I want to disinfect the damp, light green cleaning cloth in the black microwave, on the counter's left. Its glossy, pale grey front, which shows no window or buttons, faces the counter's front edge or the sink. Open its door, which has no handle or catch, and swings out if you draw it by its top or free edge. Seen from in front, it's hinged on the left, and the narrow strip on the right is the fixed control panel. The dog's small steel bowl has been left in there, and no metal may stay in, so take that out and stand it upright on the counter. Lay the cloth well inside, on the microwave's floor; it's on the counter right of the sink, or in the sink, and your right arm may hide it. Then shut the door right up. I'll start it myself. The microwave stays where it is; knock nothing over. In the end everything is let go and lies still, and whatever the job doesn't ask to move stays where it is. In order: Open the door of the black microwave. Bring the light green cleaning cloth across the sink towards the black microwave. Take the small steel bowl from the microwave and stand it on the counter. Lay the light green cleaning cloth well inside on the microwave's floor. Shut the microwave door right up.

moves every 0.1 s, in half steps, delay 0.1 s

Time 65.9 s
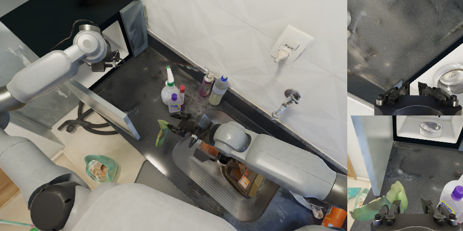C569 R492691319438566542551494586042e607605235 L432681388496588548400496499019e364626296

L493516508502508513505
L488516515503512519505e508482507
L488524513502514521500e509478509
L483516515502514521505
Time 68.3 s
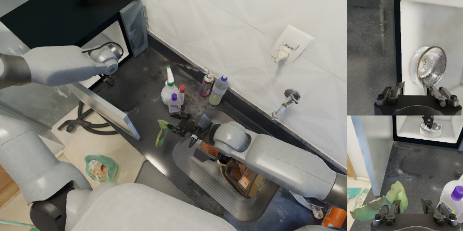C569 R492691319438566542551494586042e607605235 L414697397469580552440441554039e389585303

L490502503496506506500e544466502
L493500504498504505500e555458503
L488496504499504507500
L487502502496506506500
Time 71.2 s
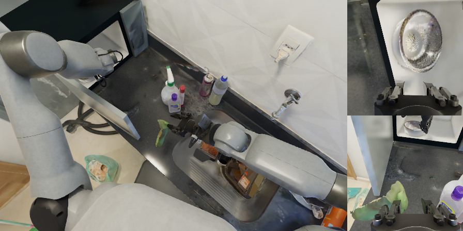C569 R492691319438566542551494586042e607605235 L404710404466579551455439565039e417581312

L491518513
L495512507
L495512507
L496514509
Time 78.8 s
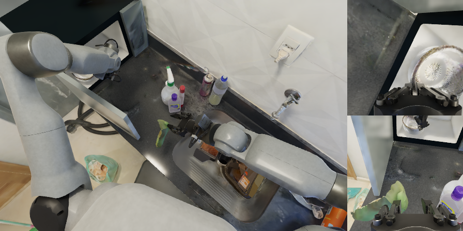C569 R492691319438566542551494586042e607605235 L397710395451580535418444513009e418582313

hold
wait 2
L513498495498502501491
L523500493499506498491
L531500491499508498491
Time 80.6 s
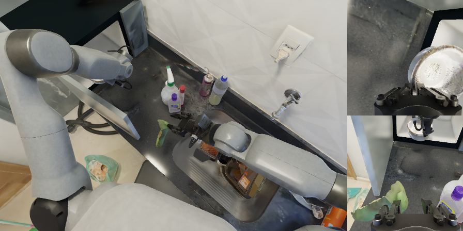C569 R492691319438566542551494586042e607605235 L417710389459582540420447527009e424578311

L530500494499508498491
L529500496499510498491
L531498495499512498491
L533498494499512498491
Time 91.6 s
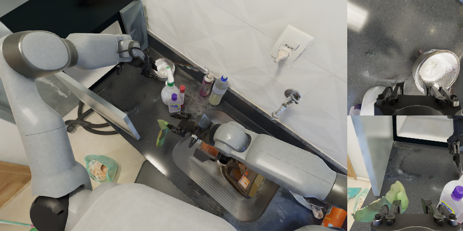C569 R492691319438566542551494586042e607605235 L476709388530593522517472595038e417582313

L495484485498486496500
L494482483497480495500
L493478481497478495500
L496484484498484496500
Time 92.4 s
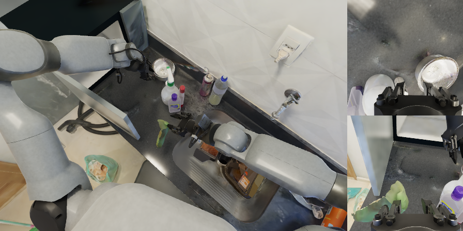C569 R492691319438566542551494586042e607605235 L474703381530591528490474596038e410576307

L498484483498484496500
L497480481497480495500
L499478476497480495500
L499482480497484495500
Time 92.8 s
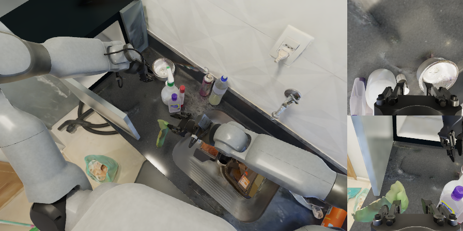C569 R492691319438566542551494586042e607605235 L473700378529591530479476595038e407574304

L503482479497486495500
L498480479497482495500
L501478475497482495500
L502480477497484495500
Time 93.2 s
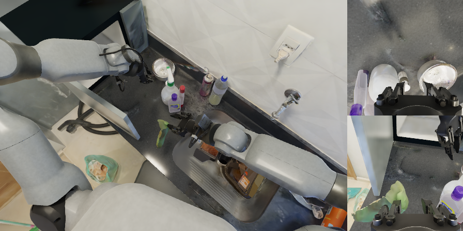C569 R492691319438566542551494586042e607605235 L473696374528591532465479591038e403571300

L502480477497484495500
L502480477497482495500
L503480474495484496500
L504480473495484496500
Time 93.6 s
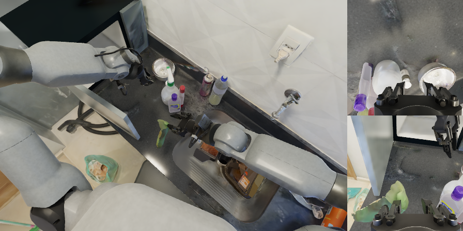C569 R492691319438566542551494586042e607605235 L473692369527591533453482586038e400569296

L503486483498488496500
L503488480498490496500
L502486477498488496500
L504480473497486495500
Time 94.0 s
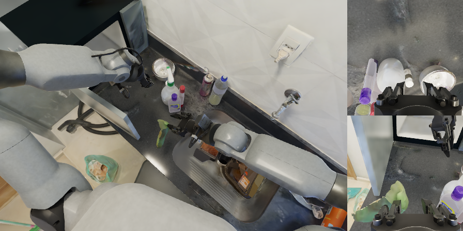C569 R492691319438566542551494586042e607605235 L473690365526590534444485582038e399567293

L504482473495486496500
L503482476496488497500e505480479
L505484475496488497500e510478479
L503484476498488496500
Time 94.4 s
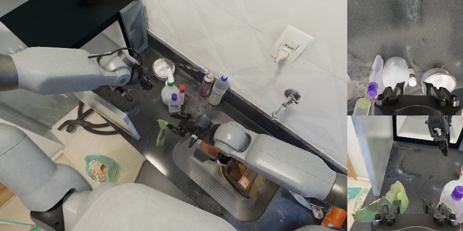C569 R492691319438566542551494586042e607605235 L473687361525591534437489577038e398565290

L503486474498488496500
L504484473496490497500
L506484472496490497500
L506484477498490496500
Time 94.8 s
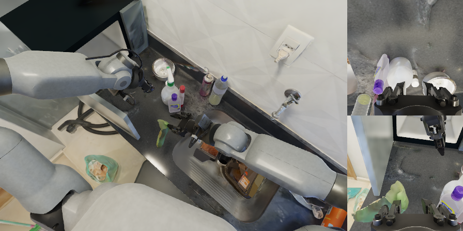C569 R492691319438566542551494586042e607605235 L474684355524591534429492570038e399562286

L507486474496492497500e511482478
L506486472496492497500e513480478
L504486473497492499500
L503490471497490499500
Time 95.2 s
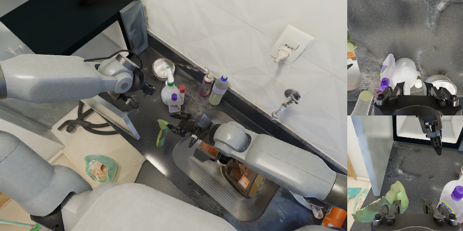C569 R492691319438566542551494586042e607605235 L475681350523591533424495565038e400559282

L506488472497492499500
L508486471496492497500
L506486472496492497500
L504490482
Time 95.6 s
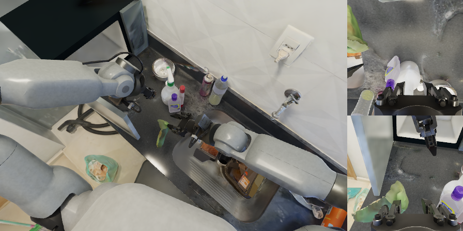C569 R492691319438566542551494586042e607605235 L475679344522592532420498560038e401556278

L505492479497496499506
L505492475496494500506
L507492470496496500505
L505492470496496500500
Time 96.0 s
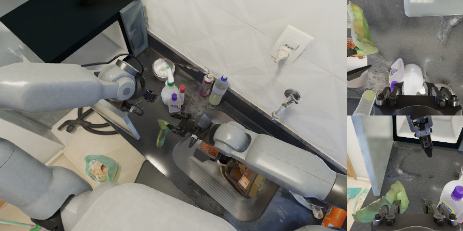C569 R492691319438566542551494586042e607605235 L476678339521593531418500557044e402554275

L505492470494494501500
L505492470494494501500
L506492472496496500500
L506492472496496502500
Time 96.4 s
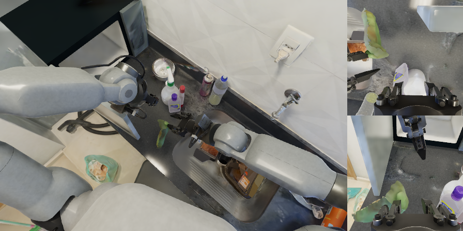C569 R492691319438566542551494586042e607605235 L477677334520594528415502553044e404552272

L505494470496496502500
L505498470495498503500
L504500469494498501500
L507498470494498501500
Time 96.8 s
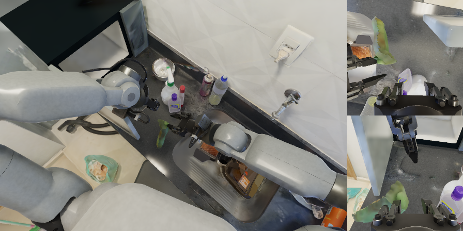C569 R492691319438566542551494586042e607605235 L478677329518595525414503550044e406551270

L506498468495498503500
L505498470495498503500
L505498470495498503500
L504498473495498503500
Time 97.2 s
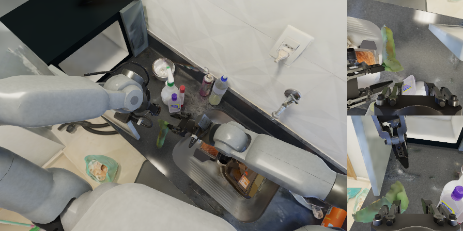C569 R492691319438566542551494586042e607605235 L479677322516596521412504548044e408549267

L505500470495498503508e495502503
L505502470494500501508e491506509
L510504466491500500506
L508504467490500503500
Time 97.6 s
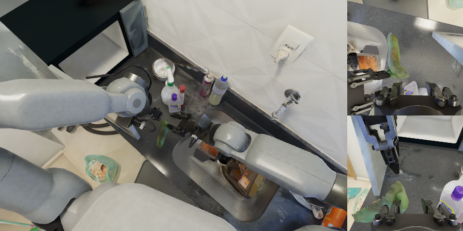C569 R492691319438566542551494586042e607605235 L479677316514598517411505546051e408549267

L505504470493500504500e501504511
L505504470493498504500e494506514
L509504469492498502500
L508504471494500501500
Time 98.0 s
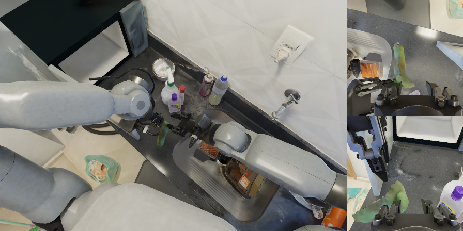C569 R492691319438566542551494586042e607605235 L480678311512599512410505544051e409549268

L504504482
L503504483496502502500e491508518
L503504480495500503500e489510523
L509504478493498499500
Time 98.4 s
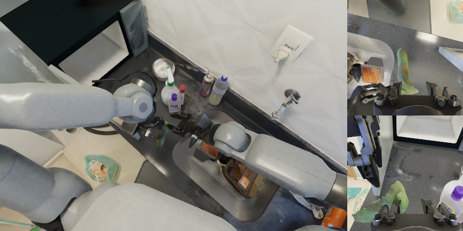C569 R492691319438566542551494586042e607605235 L480679307510599510410505544051e409550269

L508504480494500501500
L507504483494500501500
L505502484e495508516
L505500488496500502500e489510519
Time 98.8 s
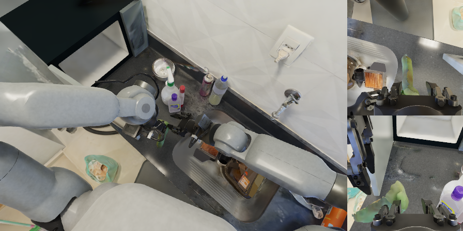C569 R492691319438566542551494586042e607605235 L481680303509599506410505543051e409550271

L506502486
L507502487497500499500
L506500490497500499500
L504502489496500500500
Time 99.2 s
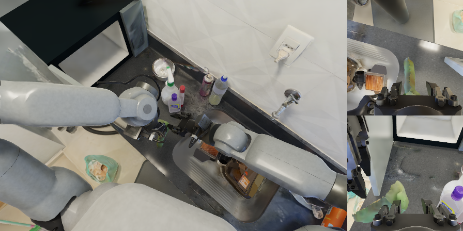C569 R492691319438566542551494586042e607605235 L482680301509600504410506542051e408552274

L504502489e493508517
L504502491496500502500e491510518
L506500490
L507500492497500499500
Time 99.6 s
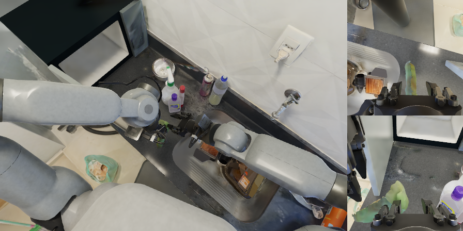C569 R492691319438566542551494586042e607605235 L482681299507600501409506542051e408552275

L506500490
L504500491497498499500
L504502489e494508514
L503502492498500501500e493510517
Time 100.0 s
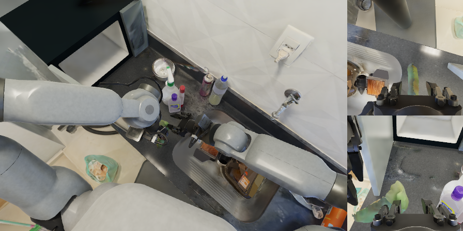C569 R492691319438566542551494586042e607605235 L482681297507600500409506541051e408553276

L504500491
L504498498
hold
hold
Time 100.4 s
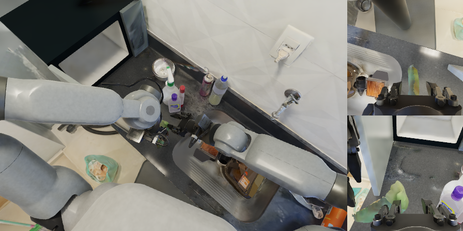C569 R492691319438566542551494586042e607605235 L483681296507600499409506541051e408554278

L504510503
L505524504
L505530504501500497500
L499530503e506512526
L498530501502500499500
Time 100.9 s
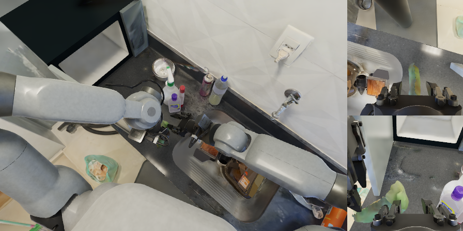C569 R492691319438566542551494586042e607605235 L484686298508600500409507541051e410555282

L501528502
L499518498
L499518498
L500518500
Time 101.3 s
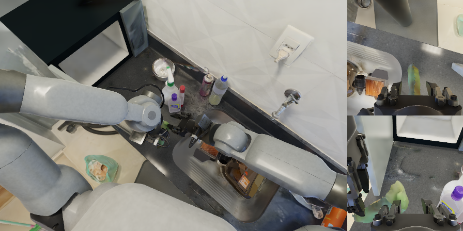C569 R492691319438566542551494586042e607605235 L484689298509600501409508541051e411557285

L497520499503500501500
L500518500
L499518498e505510518
L500516500e503512519
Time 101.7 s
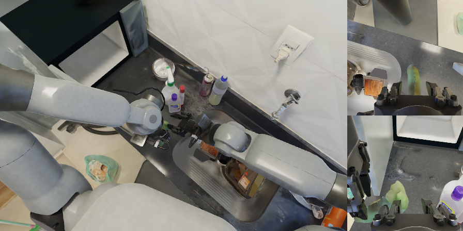C569 R492691319438566542551494586042e607605235 L484693298508600502409507541051e413557287

L502512499
L502508499
L502508499
L500510500
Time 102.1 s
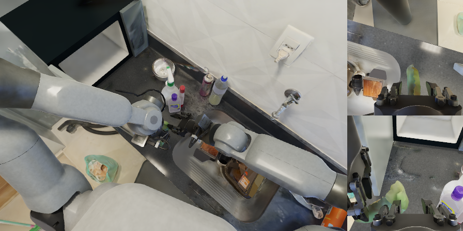C569 R492691319438566542551494586042e607605235 L484695298509600502409507541051e414559290

L500510500
L499512498
L499512498
L499512498
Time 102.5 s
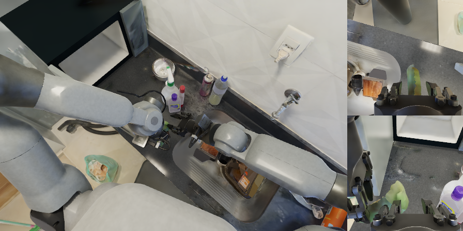C569 R492691319438566542551494586042e607605235 L484697298509600502409507541051e415560291

L500512500
L500512500
L500510500
L500510500
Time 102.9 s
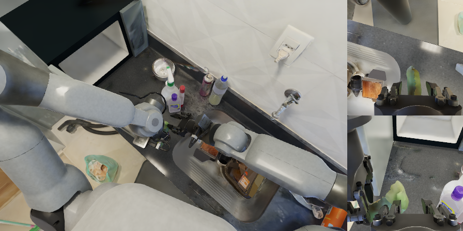C569 R492691319438566542551494586042e607605235 L485699298509600502409507541051e416560292

L500506500
L500504500500500500460
L500502500500500500460e494506505
L500502500500500500460e494506505
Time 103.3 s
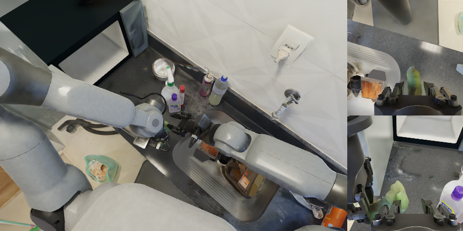C569 R492691319438566542551494586042e607605235 L484700298508600502409507541024e417561293

L501500502500500500476
L501498502500500500484
L501498502500500500484
L501500502500500500484
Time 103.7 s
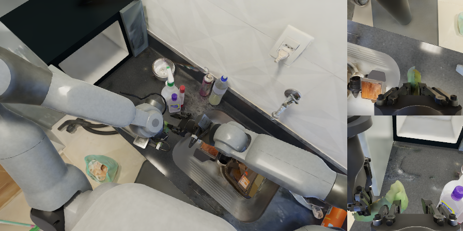C569 R492691319438566542551494586042e607605234 L484700298508600502409507541016e417561294

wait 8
R508492494
R514484488
R512486492
R514486493
R520484490
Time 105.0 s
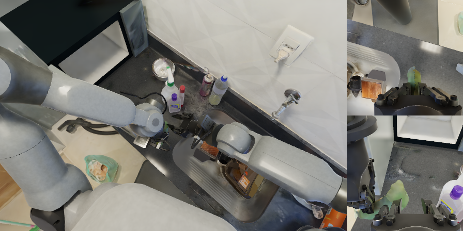C569 R494689317437566542551494586042e608604232 L485700298508600502409507541016e417561294

R519484493
R521486494
R526488494
R529488496
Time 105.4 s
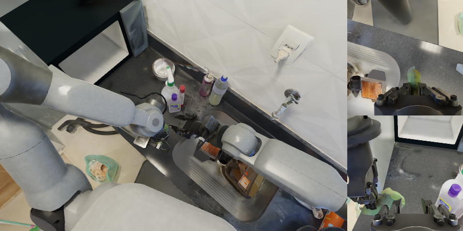C569 R497686315437566542551494586042e610604227 L485700298508600502409507541016e417561294

R528488497
R525488496
R521490496
R521492496
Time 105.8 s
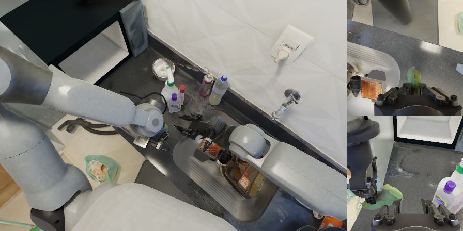C569 R502684314437566542551494586042e612604221 L485700298508600502409507541016e417561294

R519494497
R520494499e500490482
R518496500e499488485
R518496500
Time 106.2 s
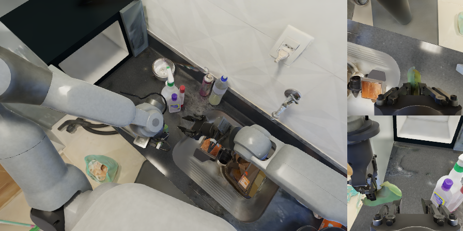C569 R505683313437566542551494586042e612604217 L485700298508600502409507541016e417561294

R516496501
R514496502
R514496502
R514496502
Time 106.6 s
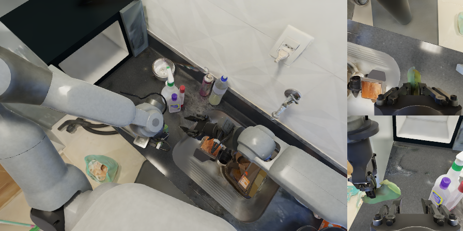C569 R507682313437566542551494586042e613604215 L485700298508600502409507541016e417561294

R514496502
R513498503
R512498501
R513498500
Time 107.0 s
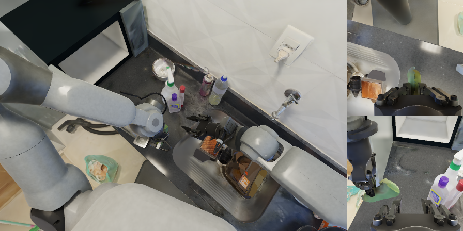C569 R508681313437566542551494586042e613604213 L485700298508600502409507541016e417561294

R513496500e499490489
R514496502e497488490
R513496503
R510498502
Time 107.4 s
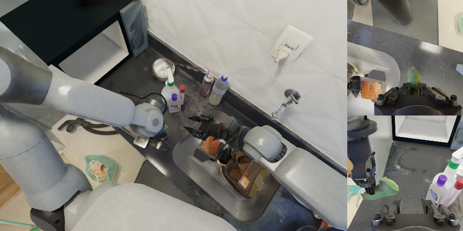C569 R510681312437566542551494586042e613603211 L485700298508600502409507541016e417561294

R507498501
R505500502
R504500503
hold
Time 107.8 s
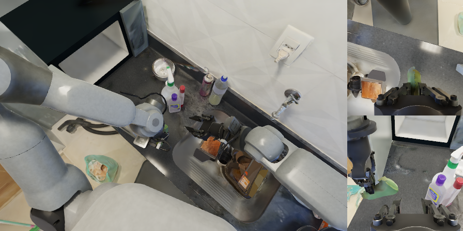C569 R511681313438566542551494586042e613603211 L485700298508600502409507541016e417561294

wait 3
L495500512501500502490
L491498522503500505490
L489498532504500507490
L490498534504500507490
L489498532504500507490
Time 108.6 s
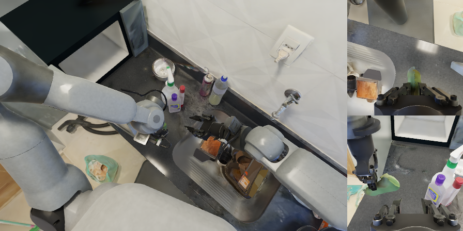C569 R511681313438566542551494586042e613603211 L482700303504600503409503541016e417561294

L491498531504500507490
L489500532505500509490e504508512
L492500529504500507490e500510513
L495498525502500504490
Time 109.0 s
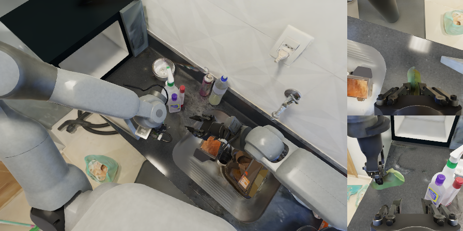C569 R511681313438566542551494586042e613603211 L479700308498600505409496541016e419562295

L492496529503500505490
L489498532504498507490
L489498532504500507490
L487498531503500505490e498508510
